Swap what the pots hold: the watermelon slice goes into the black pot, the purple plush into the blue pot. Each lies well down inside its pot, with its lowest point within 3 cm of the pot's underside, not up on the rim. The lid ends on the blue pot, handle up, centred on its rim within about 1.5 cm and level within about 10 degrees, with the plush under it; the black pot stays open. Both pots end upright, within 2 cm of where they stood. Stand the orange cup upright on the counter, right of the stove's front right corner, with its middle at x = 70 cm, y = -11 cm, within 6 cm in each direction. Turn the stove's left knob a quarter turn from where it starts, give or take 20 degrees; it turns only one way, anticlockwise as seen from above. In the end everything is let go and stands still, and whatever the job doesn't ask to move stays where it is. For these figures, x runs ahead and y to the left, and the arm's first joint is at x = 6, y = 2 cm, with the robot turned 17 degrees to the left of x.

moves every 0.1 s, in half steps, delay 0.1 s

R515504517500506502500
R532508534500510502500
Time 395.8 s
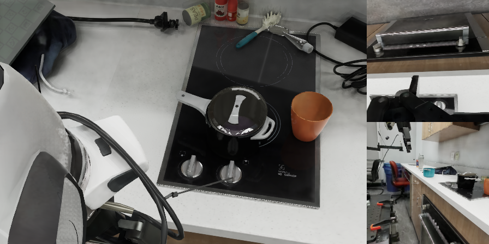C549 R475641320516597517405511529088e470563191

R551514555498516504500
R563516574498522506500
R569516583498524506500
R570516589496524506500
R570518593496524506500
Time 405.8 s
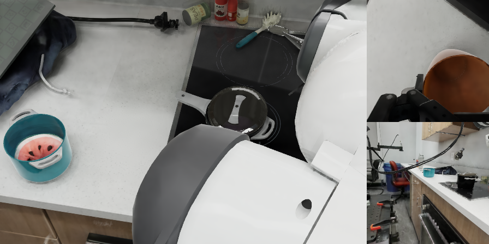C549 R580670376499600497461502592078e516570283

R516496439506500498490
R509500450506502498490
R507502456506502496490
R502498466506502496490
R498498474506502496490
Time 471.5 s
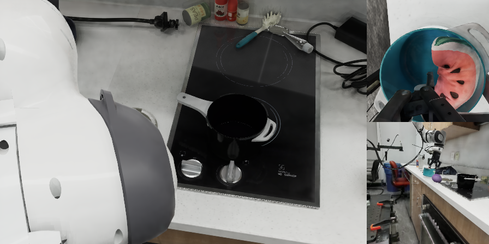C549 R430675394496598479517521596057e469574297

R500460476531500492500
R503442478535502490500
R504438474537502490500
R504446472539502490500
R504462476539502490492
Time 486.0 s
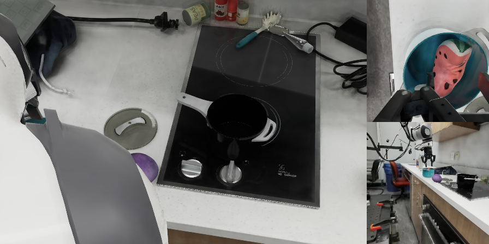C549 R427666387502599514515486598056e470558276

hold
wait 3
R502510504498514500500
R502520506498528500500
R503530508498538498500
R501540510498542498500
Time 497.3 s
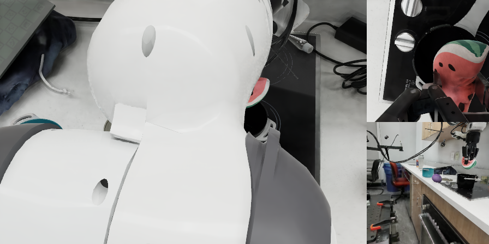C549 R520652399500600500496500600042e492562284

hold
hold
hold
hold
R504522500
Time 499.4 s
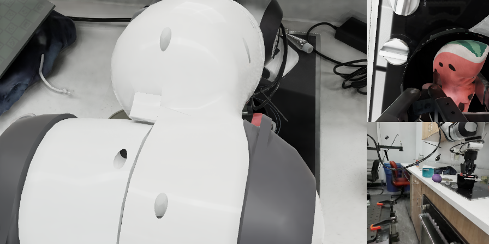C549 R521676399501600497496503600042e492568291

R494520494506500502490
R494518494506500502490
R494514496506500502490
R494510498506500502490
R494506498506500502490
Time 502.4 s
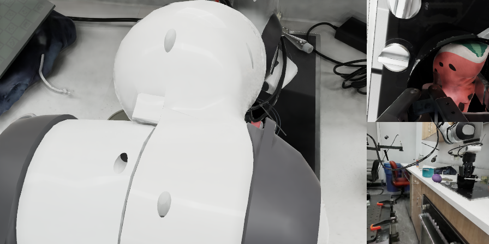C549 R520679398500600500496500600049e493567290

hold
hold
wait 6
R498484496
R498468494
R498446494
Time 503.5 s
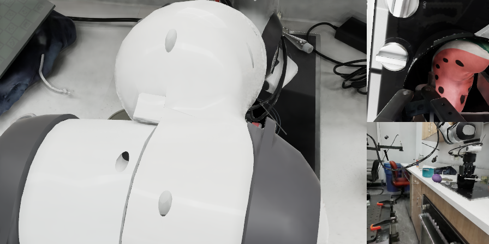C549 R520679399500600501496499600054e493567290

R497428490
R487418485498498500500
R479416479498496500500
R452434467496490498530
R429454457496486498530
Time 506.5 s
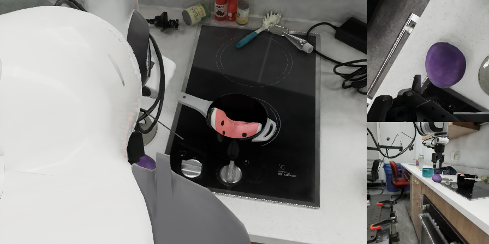C549 R470665378498600498462501592084e481553268

R503498488504500496500
R503498488504500496500
R503498488
R501498490
R500498494
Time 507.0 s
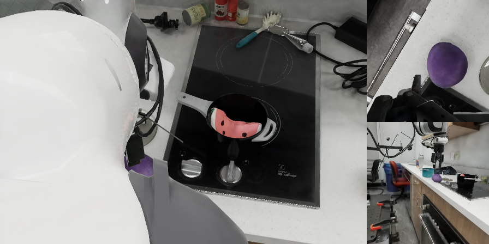C549 R470665376500600500461500592084e480553267

hold
hold
R502502504
R502502504
R502502504
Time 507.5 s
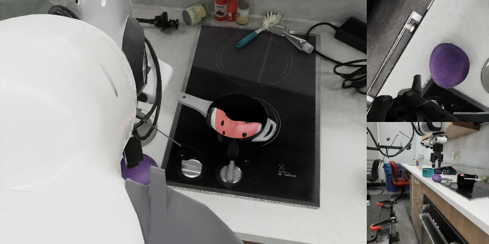C549 R470665376500600500461500592084e480552266

R500502504
R500502504
R500502504
R500502504
R500502504
R500502504
R500502504
R500502504
R500502504
R500500504
R500500504
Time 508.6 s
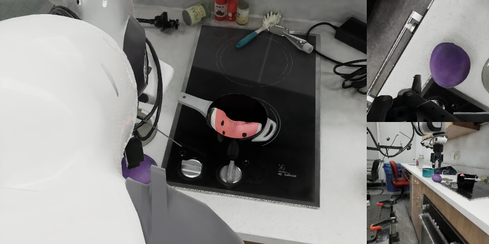C549 R470665376500600500462500592084e480552266

R500498504
hold
hold
hold
R506522504
R511544509
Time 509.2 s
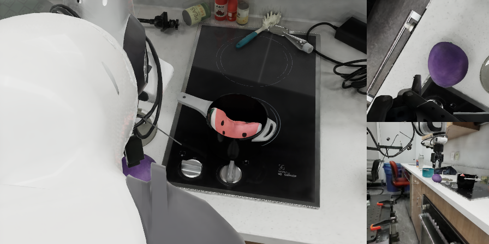C549 R470665376500600500462500592084e480553267

R511542509
R510550507
R508548503
R508544501
R508534499
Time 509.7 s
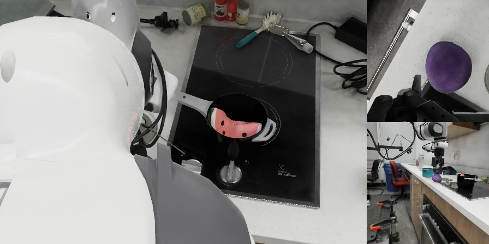C549 R472674378500600499462500593084e481555271

R506530496
R504526494
R505524492
R505522490
R505518490
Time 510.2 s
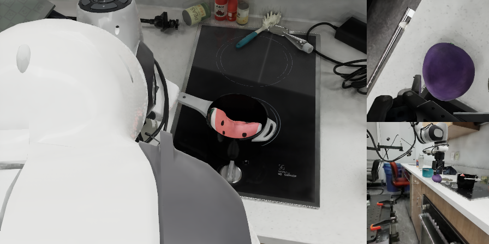C549 R472679379500600499462501593084e481556274

R505518486
R505518484
R505516484
R505510486502498500460
R505506488502498500460
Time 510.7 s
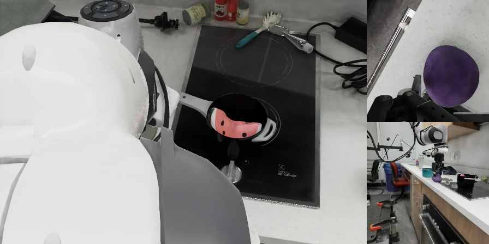C549 R472682378500600499462500593081e481557275

R505502488502498500460
R505502488500498500460
R505502488500498500460
R505502488500498500460
R505500488500498500460
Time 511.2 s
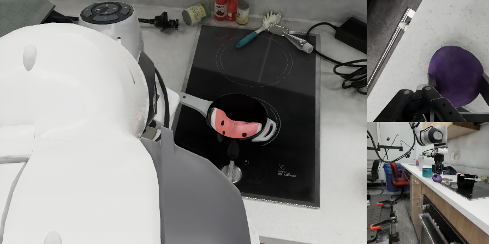C549 R472682378500600500462500593053e481557275

R505500488500498500460
R505498490
R503498492
R500498496
hold
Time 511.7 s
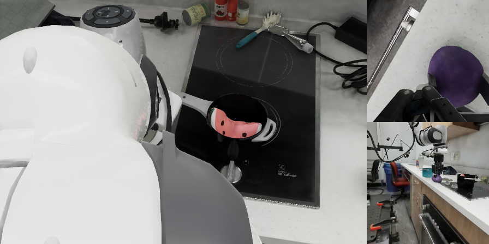C549 R473682377500600500462500592053e481556274

hold
hold
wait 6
R500476502
R500454502
R500418502
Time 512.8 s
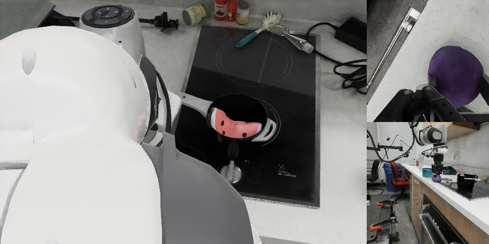C549 R472681377500600501461499592052e481555273

R500390500
R500370498
R498364496
R464382500
R431402506
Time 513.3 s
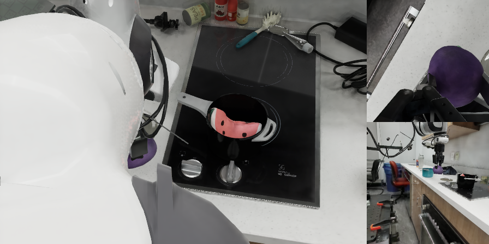C549 R472660378501600502461498592052e480552266

R405438510
R393466513494504502490
R397484513494504502490
R399496517494506500490
R402500522494506500490
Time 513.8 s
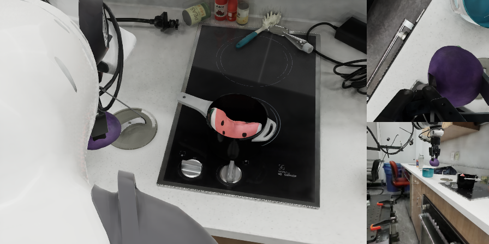C549 R455652379500600503459497591052e478552264

R402502526494506500490
R406502526494506500490
R414502524494506498490
R426500523494504498490
R439500520494504498490
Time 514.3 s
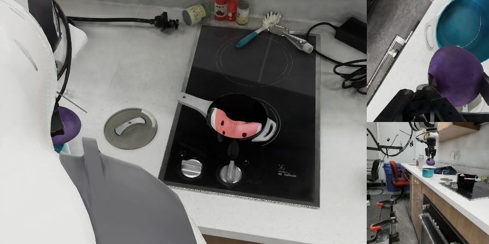C549 R438652381499600503459497591052e475554269

R453500519494506498490
R461500515494506498490
R467500514494506498490
R469500512494504498490
R471500510494504498490
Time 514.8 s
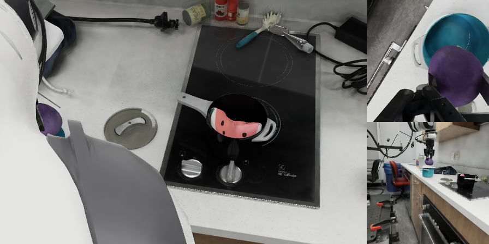C549 R431652383499600502460497591052e473555272

R471500510494504498490
R471500510494506498490
R473500508494506498490
R479500509494506498490
R486502507494504498490
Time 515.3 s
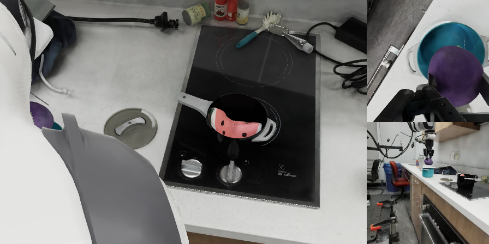C549 R428652384499600502460498592052e472556274

R490502505496504498490
R492500505496504498490
R492500503496504498490
R492500503496504498490
R492500503496504498490
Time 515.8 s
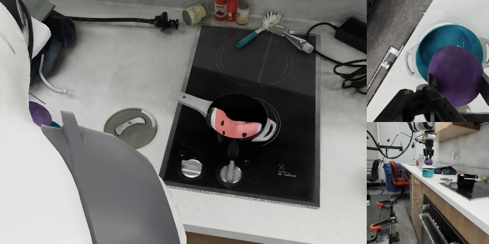C549 R427652384499600501460498592052e472557275

R496502504
R500502504
R504500504
R504500502
hold
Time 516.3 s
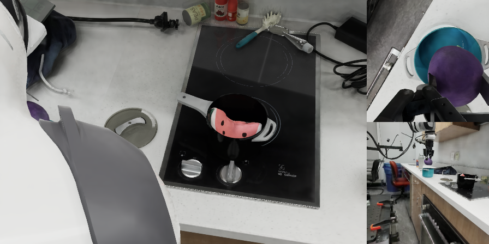C549 R426652385500600500462500592052e471558276

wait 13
R502520500
R502540504
R502566504
R499586508
R497598510
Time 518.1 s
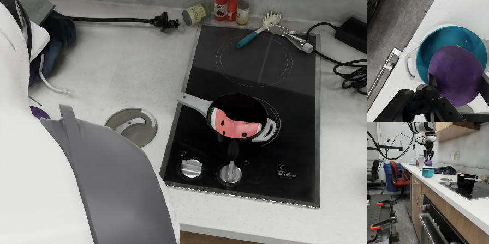C549 R427658384500600499462501592052e471559278

R495594510
R495572510
R495558510
R493546510
R493542510
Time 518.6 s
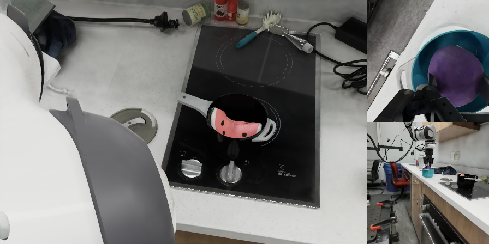C549 R427671384500600498461502592052e470561282

R493534510
R495532510
R495530510
R495530510
R495528508
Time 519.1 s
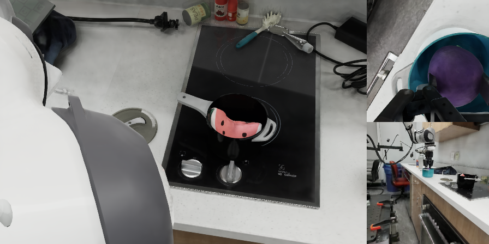C549 R427676384500600498461502592052e470562283

R496528506
R498528502
R498522502
R496518504
R496512506
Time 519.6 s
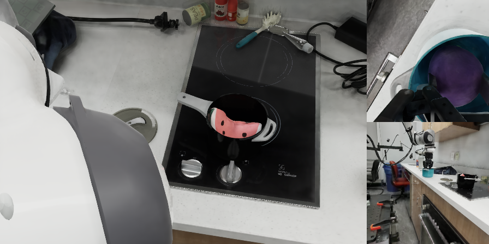C549 R428678383500600498461502592052e470563284

R495510508
R495508508
R495508508
R496508506
R498508504
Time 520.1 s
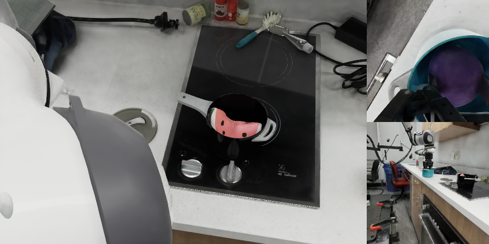C549 R427679384500600500461500592051e470563284

R498504502
hold
hold
hold
hold
R500498500500500500523
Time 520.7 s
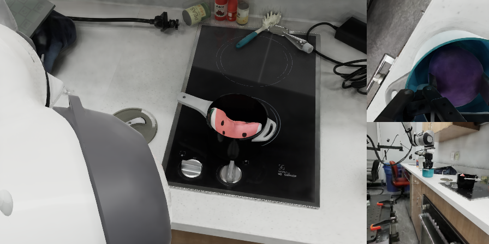C549 R427680384500600500462500592051e470563284

R500498500500500500523
R500498500500500500523
R500498500500500500516
R500498500500500500507
hold
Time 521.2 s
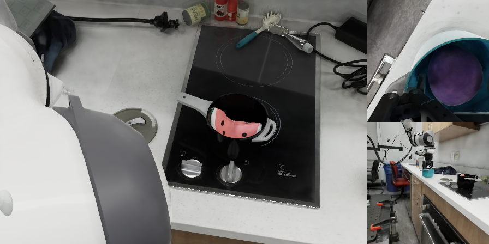C549 R427680384500600500462500592075e470563284

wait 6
R502484498
R502470496
R502450496
R502436494
R505422492
R507414492
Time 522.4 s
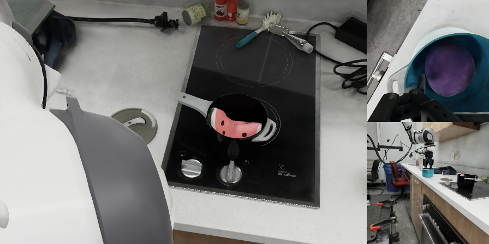C549 R427672385500600502462498592074e470561282

R530428506494496500463
R553446517494494500463
R570464529494490502466
R582482537494488502476
R586492540492488503486
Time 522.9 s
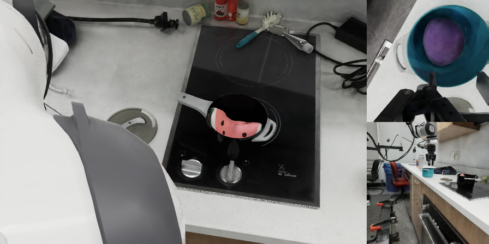C549 R436662390502600503460498592042e472559279

R581498543492486503500
R556504534492488503500
R554508538492488505500
R556508540492486505500
R567508546492486505500
